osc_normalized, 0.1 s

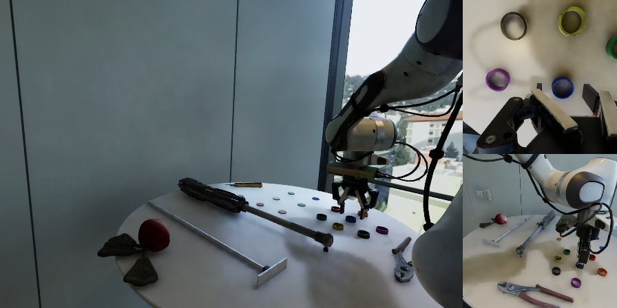R 345 -368 26, -3 1 -100, 100 5 -3, 61. Camera 18 470 347, 74 -66 -16, -66 -75 4

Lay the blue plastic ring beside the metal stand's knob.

[-0.001, -0.001, -0.006, 0.007, -0.006, 0.007, -0.40]
